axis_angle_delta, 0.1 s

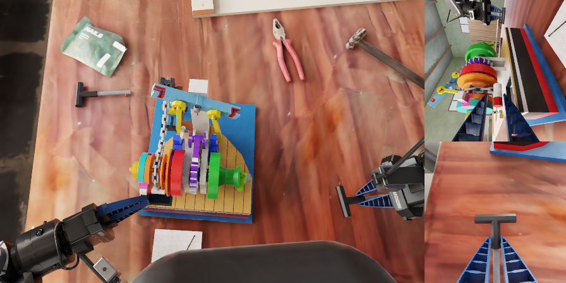R 263 -333 62, -6 54 -84, 100 6 -3, 14. L 283 122 100, 37 -93 -4, -8 1 -100, 24. Camera 134 -7 775, 37 -3 -93, -7 -100 0

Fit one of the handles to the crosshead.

right position: -1.4 5.8 1.6; rotation: 0.71 0.46 0.53 3.9; gripper: 0.0
left position: -0.5 1.0 0.0; rotation: -0.71 0.03 -0.70 0.1; gripper: 2.4
